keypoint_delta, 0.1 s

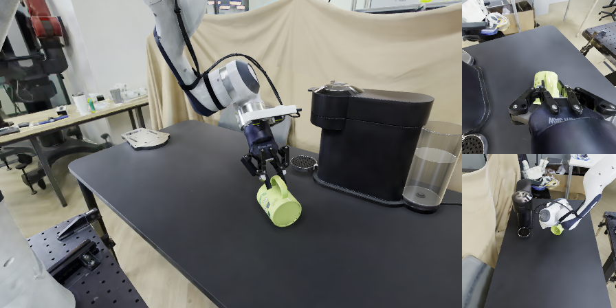R 94 367 548, 24 71 -66, -93 -2 -37, 34. Camera 472, -3 45 89, 100 6 0

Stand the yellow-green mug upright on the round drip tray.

R508506506511482486502484485
